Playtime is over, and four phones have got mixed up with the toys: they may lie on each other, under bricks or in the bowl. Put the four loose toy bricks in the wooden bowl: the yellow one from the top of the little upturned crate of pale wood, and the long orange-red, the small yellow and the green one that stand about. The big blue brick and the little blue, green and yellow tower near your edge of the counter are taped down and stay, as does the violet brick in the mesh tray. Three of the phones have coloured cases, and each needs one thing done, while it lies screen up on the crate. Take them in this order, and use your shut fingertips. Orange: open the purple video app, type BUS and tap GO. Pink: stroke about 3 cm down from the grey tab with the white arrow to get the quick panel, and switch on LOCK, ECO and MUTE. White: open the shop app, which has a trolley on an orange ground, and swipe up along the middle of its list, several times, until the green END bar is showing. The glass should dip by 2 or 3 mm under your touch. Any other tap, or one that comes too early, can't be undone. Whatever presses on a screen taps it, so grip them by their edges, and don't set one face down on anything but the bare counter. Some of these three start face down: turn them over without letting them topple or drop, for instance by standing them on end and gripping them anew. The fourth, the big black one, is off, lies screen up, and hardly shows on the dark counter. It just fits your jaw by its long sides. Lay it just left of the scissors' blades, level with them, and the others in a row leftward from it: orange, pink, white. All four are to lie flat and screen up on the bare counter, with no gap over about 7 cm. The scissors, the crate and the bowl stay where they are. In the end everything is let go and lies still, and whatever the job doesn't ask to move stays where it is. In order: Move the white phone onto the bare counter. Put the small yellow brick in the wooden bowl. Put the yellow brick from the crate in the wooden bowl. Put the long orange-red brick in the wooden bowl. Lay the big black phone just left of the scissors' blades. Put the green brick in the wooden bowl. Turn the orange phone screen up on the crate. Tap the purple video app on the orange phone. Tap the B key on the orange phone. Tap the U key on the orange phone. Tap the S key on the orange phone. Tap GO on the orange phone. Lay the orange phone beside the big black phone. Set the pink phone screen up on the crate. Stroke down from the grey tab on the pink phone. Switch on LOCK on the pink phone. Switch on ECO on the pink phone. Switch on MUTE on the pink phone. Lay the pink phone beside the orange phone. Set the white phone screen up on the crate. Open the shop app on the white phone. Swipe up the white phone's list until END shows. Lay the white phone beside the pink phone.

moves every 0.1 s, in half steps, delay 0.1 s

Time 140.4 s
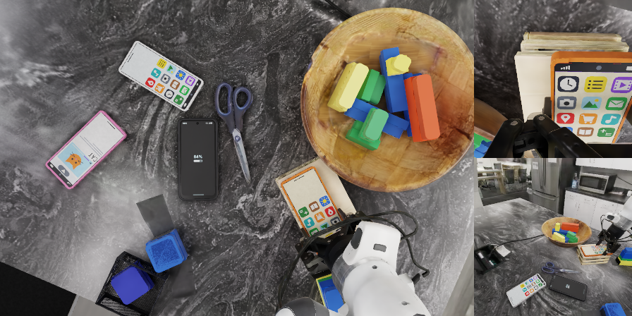C591 R542726218485595529412501453076e526608100

R496502513
R499502510
R502500509
R502498507
R501498504
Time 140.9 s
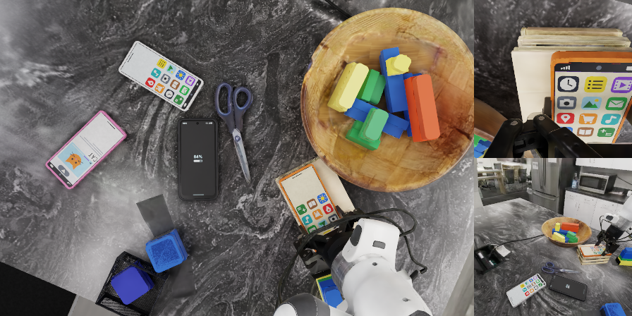C591 R541727220484594530412500453076e526608101

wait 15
R499500498
R499504498
R499504498
R499506498
R499506498
R501506498
R501504498
R501504498
R500504500500500500514
R502504501500500500512
